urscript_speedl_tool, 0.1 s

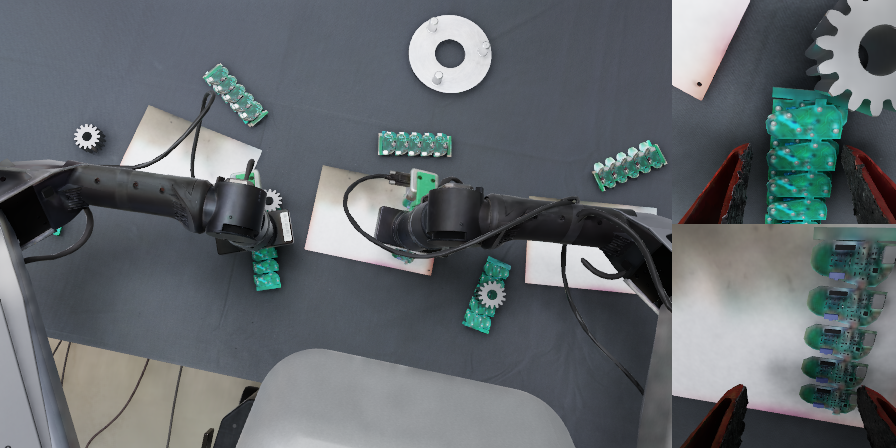R 97 881 111, -17 98 3, 97 18 -19, 53. L -118 899 111, 0 100 0, 99 0 17, 47. Camera 919, 0 99 15, 100 0 0

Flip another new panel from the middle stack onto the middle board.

speedl(in_tool([0.015, -0.058, -0.092, 1.59, 0.04, 0.04]), a=5) # right
rq_move(81) # right
speedl(in_tool([0.006, -0.004, -0.004, 0.05, 0.04, -0.08]), a=5) # left
rq_move(114) # left
